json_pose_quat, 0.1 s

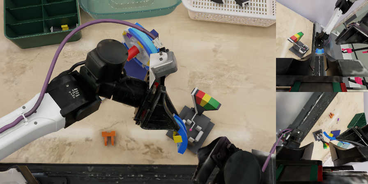R 47 -135 282, 5 51 -86, 65 64 42, 62. L 146 -73 256, -22 -94 -25, -81 4 58, 30. Camera -2 -2 848, 33 1 -94, 1 -100 -1
{"right": {"position": [0.047, -0.135, 0.282], "rotation": [0.071, -0.341, -0.901, -0.258], "gripper": 0.062}, "left": {"position": [0.146, -0.073, 0.256], "rotation": [0.575, 0.662, -0.432, 0.209], "gripper": 0.030}}

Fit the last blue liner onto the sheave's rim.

{"right": {"position": [0.049, -0.121, 0.311], "rotation": [0.164, -0.401, -0.848, -0.304]}, "left": {"position": [0.148, -0.066, 0.284], "rotation": [0.577, 0.587, -0.458, 0.335], "gripper": 0.016}}
